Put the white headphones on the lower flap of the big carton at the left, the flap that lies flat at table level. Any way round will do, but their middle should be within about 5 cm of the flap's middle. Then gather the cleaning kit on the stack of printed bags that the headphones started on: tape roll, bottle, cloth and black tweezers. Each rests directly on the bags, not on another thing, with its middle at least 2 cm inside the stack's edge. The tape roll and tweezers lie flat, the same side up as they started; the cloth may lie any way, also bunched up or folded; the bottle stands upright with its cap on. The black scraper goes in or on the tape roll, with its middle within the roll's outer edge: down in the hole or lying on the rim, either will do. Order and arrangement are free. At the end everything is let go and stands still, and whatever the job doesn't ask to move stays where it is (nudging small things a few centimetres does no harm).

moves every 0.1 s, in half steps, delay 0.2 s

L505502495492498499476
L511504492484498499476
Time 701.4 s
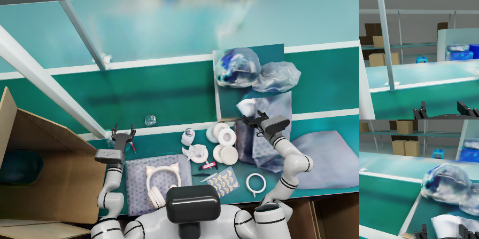C570 R578765350473559576594500534064e585752252 L437764337504528596600503494065e433751207

L519512497476498498484
L520526503470496499500
L527526510466496498500
L532520515466496498500e480512620
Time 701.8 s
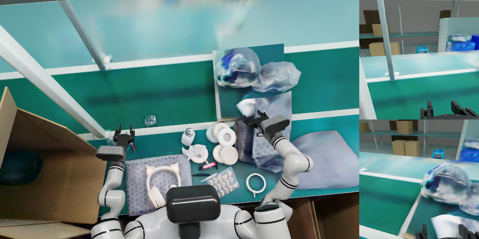C570 R578765350473559576594500534064e585752252 L439768336502545589600502497042e434753216

L541504509466498498500e465496636
L537494498465498502500
L538484478465498500500
L543482461465498500500e493456631
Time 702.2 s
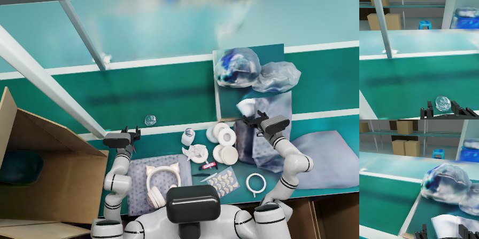C570 R578765350473559576594500534064e585752252 L445771336500567575600499501041e433753240

L543486446464500498500e493448614
L532488442465500502500
L533498451464498500500
L540506464464498498500e444408584
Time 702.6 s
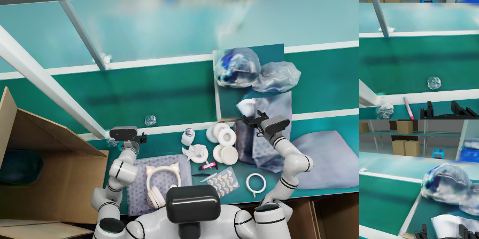C570 R578765350473559576594500534064e585752252 L454770324500586551600497505041e431742265

L521506471464500506500
L531508473465500502500
L541512470464500498500
L544514467464498498500
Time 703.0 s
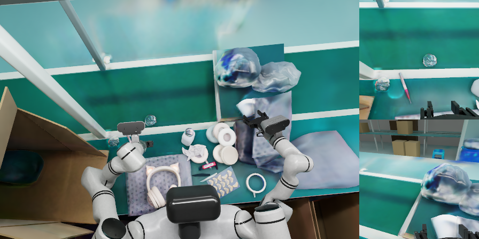C570 R578765350473559576594500534064e585752252 L460772318499595530600499508041e429731277

L549518463464496498500
L556522459462498498500e532470528
L558526455466498496500e527474523
L555524460470498495500
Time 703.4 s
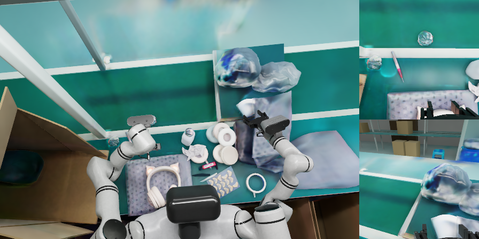C570 R578765350473559576594500534064e585752252 L470776310500600503599500511041e435725283

L546522465476500496500
L549524463478500496500
L554528458474498498500e527486510
L554528458474500498500e524480512
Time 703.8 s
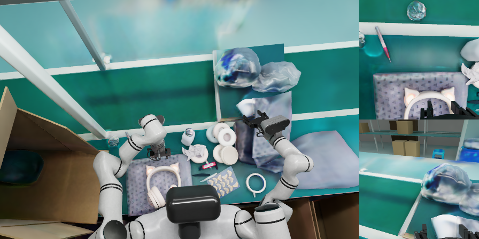C570 R578765350473559576594500534064e585752252 L481782301503598482599500513041e442722286

L546520469480500497500
L537518472482498497500
L533518473484500497500
L528514480488500498500e515488507
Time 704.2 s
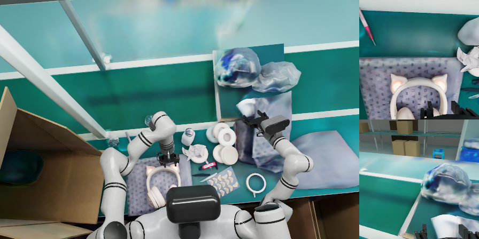C570 R578765350473559576594500534064e585752252 L489787295505595468599500514041e447720288

L523510484490500498500e509484508
L511504494
L509504495496500499500
L510504491
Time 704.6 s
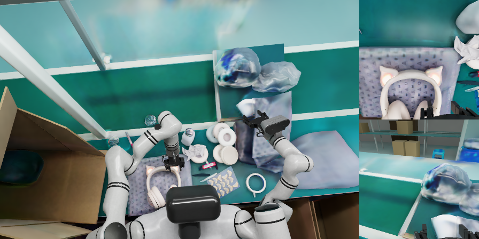C570 R578765350473559576594500534064e585752252 L492788292505593463599500514041e450719288

L514506490494500499500
L514506490494500499500
L514506490494498499500e505488505
L512504490e503488505
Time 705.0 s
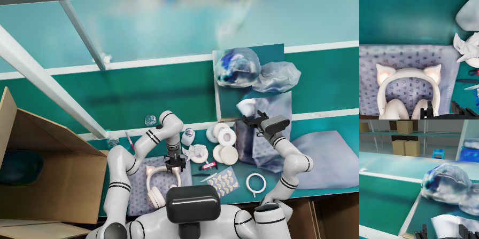C570 R578765350473559576594500534064e585752252 L494790291506592460599500514041e452719288

L504500499
hold
hold
hold
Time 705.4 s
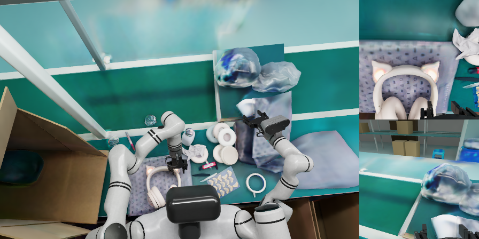C570 R578765350473559576594500534064e585752252 L496790290506591458599500515041e452719288

L501522496
L502542490500496500500
L503552482498494500500
L503546482
L503540484498498500500
L502532486
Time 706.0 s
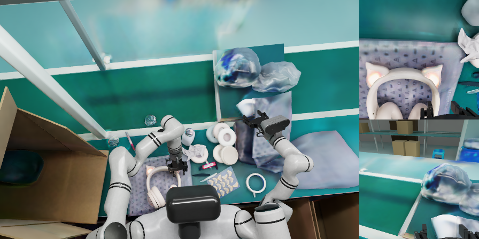C570 R578765350473559576594500534064e585752252 L496799288508591459598500518041e452722287

L502526490500498500500
L502520490e494502499
L502518490e496498501
L501514494
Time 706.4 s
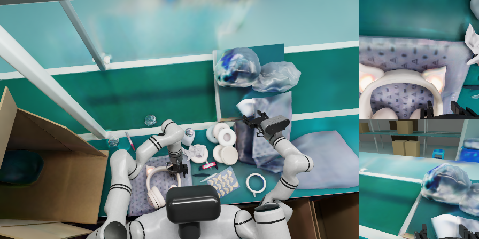C570 R578765350473559576594500534064e585752252 L497804286508591459598500518041e451725285

L501512496
L501514492
L501514492
L499510494
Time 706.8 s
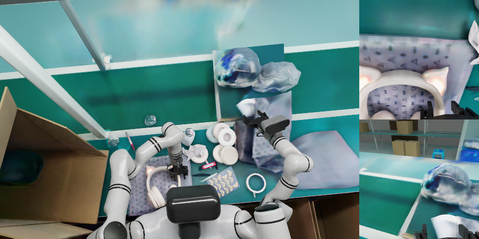C570 R578765350473559576594500534064e585752252 L497806285508591459598499518041e451725285

L498504498
hold
hold
L500502498500498502460
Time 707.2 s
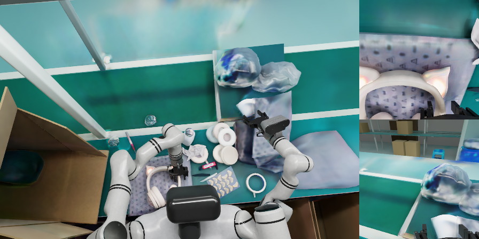C570 R578765350473559576594500534064e585752252 L497807284508591459598499518041e451726285

L500502498500498502460
L500502498498500500472
L500500500500500500487
L500500500500500500487
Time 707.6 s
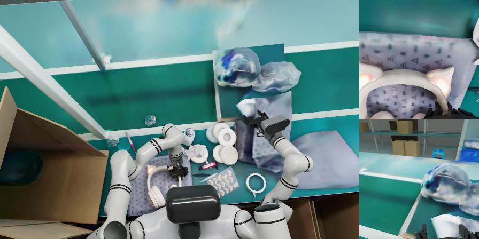C570 R578765350473559576594500534064e585752252 L497808284508591458598500519014e451726285

L500500500500500500487
hold
hold
hold
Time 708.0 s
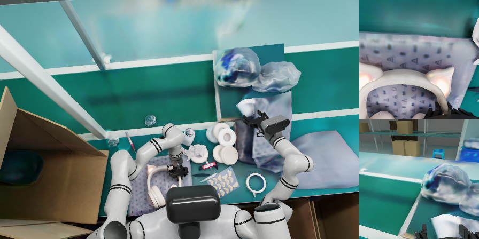C570 R578765350473559576594500534064e585752252 L497807284508591459598500519014e451726285

hold
L494478499
L490454498
L459442491500510500490
L428444484500520500490
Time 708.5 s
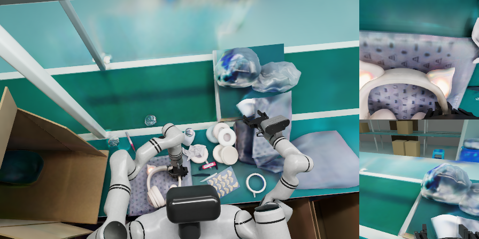C570 R578765350473559576594500534064e585752252 L495802284508591459598500518014e447725285

L416468482498522500490
L422490483500522500490
L424500479500522502490
L450500486500514502490
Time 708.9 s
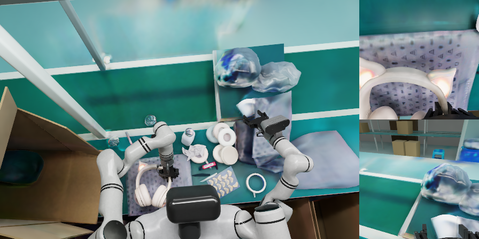C570 R578765350473559576594500534064e585752252 L482796281502591458600499504014e439723285

L450500486498514500490
L438500482500520500490
L420500479500522502490
L449500488500514502490e464486494
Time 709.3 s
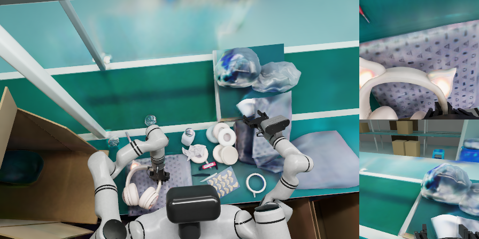C570 R578765350473559576594500534064e585752252 L471797277497591458600499491014e431723283

L447500487500514502490e464482494
L440498484500520500490
L424498479500522502490
L448498485500514502490
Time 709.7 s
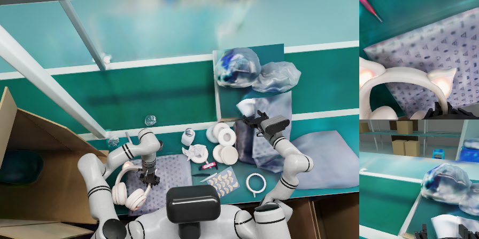C570 R578765350473559576594500534064e585752252 L458797274490591459597499475014e422722280

L448500485500514502490
L436500481500520500490
L422500479500522502490
L447500487500514502490e468480487
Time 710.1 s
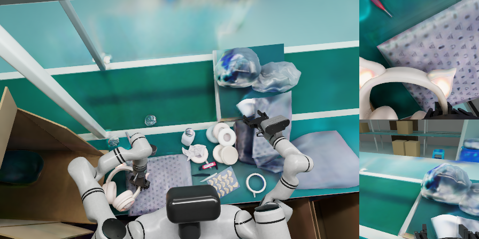C570 R578765350473559576594500534064e585752252 L448797271486591461594499465014e415720277

L448500485500514502490e468478485
L438498484500520500490
L422498479500520502490
L449500488500512502490
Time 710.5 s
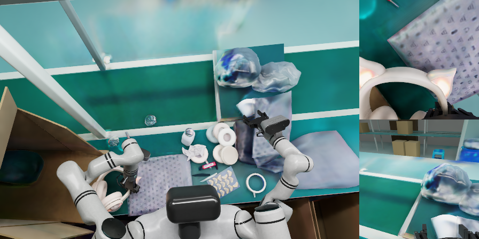C570 R578765350473559576594500534064e585752252 L435797268480591463587499451014e407717272

L448500485500512502490
L438500484500520500490
L420500481499520504490
L447500487500512502490
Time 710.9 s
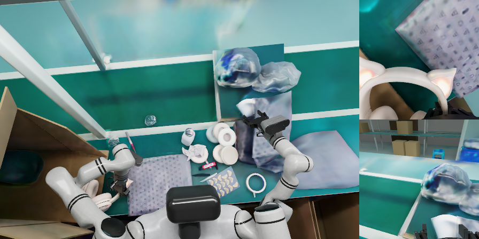C570 R578765350473559576594500534064e585752252 L423797265476591466580499440014e400714267

L448504493500506502490
L438510498500506500490
L419512497500504502490
L446506497
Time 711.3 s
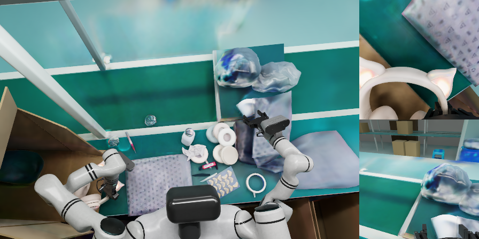C570 R578765350473559576594500534064e585752252 L414798264474591468576499435014e396711261

L456512499
L461520504
L455520501
L467516501
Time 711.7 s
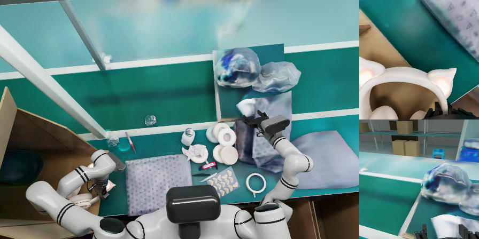C570 R578765350473559576594500534064e585752252 L403802265473591468576499435014e392709256

L472512499
L482514499
L490514498
L498516498
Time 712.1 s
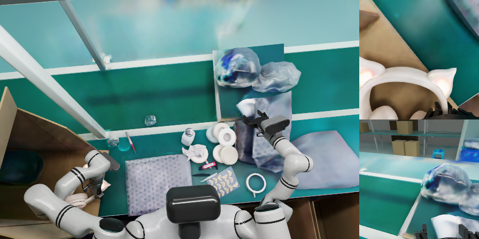C570 R578765350473559576594500534064e585752252 L399805265473591468576500435014e391709254

L498516498
L498516498
L498514498
L500510498
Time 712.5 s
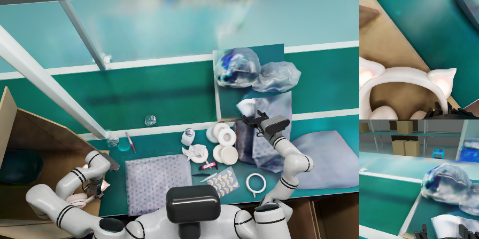C570 R578765350473559576594500534064e585752252 L399808265473591468576500435014e392711254

L500506498
L500504498
hold
hold
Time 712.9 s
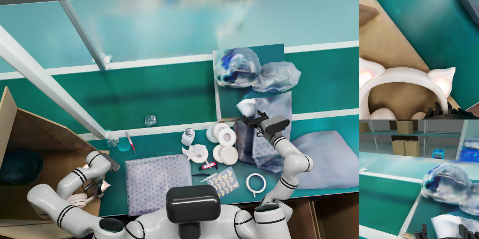C570 R578765350473559576594500534064e585752252 L399809265473591468576500435014e392712254

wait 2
L500500498500500500540
L500500498500500500540
L500498500500500502540
L502498500500502500525
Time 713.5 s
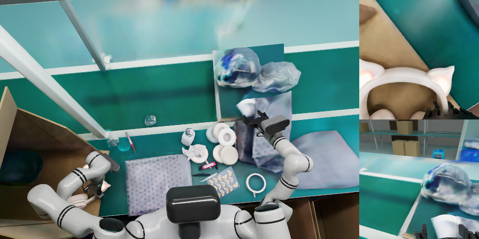C570 R578765350473559576594500534064e585752252 L398809265473591468576500435046e392712254

L502498502500502500512
L500500502502500500505
hold
hold
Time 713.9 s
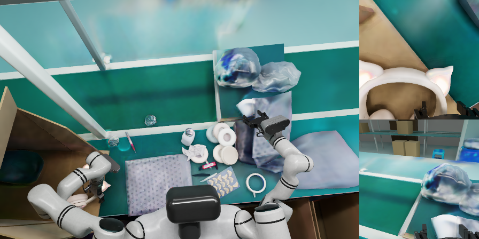C570 R578765350473559576594500534064e585752252 L399809265473591468576500435064e392712254

hold
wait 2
L507478507
L514456514
L527432531
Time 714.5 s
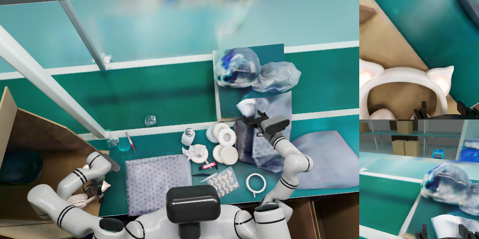C570 R578765350473559576594500534064e585752252 L400806265473591468576500435064e392710255

L536416538502500498500
L547432544507498495500
L550454539509496493500
L555464535510498491500
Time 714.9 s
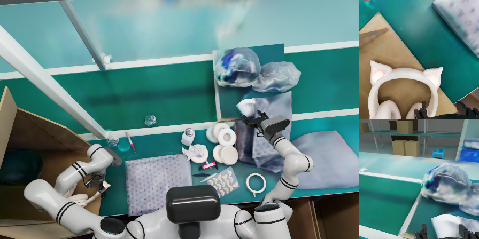C570 R578765350473559576594500534064e585752252 L406794272474592470577501436064e393705259

L537476524507500495500
L538486525507498495500
L554490531509496493500
L568488540512498490500
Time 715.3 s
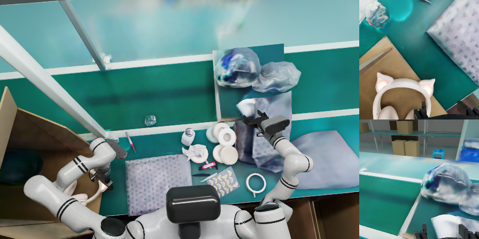C570 R578765350473559576594500534064e585752252 L414789277479594475579501438064e395703263

L547492524507500493500
L547494524507500493500
L558494532509498493500
L568494540510500491500
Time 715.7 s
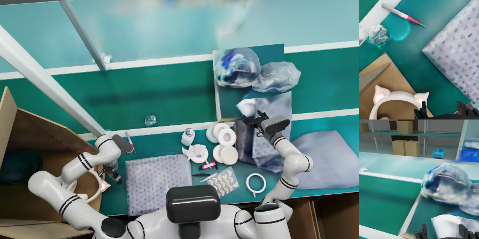C570 R578765350473559576594500534064e585752252 L425787284484597481580502440064e398703267

L546496526505500493500
L546496528505500495500
L555496533507500495500
L568496540507502493500
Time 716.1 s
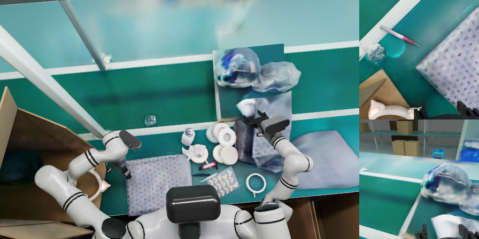C570 R578765350473559576594500534064e585752252 L435786290488598486581501442064e402704272

L544498526
L546498528505500497500
L555498535507500495500
L568498540507502493500e546514530
